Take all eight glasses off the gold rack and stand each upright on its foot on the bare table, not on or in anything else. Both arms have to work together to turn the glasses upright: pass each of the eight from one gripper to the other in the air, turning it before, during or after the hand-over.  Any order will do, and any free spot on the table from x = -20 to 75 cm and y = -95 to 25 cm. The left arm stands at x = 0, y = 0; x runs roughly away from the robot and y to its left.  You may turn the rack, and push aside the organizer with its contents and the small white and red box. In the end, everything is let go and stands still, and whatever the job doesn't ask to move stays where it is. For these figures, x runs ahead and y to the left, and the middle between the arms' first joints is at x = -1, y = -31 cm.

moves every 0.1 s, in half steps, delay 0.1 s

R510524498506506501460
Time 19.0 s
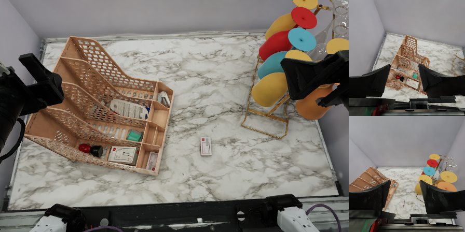C566 R560579312476505597596517523088 L428601315488535593598487518088

R521548495515512501460
R533568493525520501460
R543554492537528500476
R542516497541528501481
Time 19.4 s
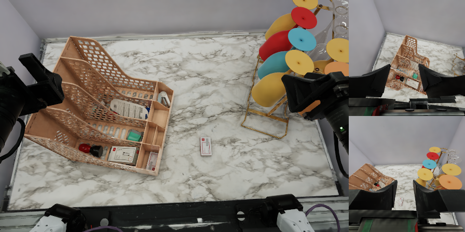C566 R562593311479506598597517520040 L428601315488535593598487518088

R545508500545530498492
R548508502547530498500
R543512501542528497500
R547518500542530497500
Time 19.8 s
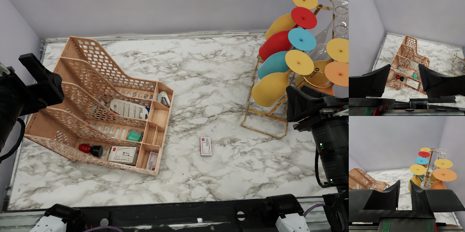C566 R567604311492493599599514509027 L428601315488535593598487518088

R551514499545530498500
R547516498543528499500
R549520499542530497500
R553518498546532496500
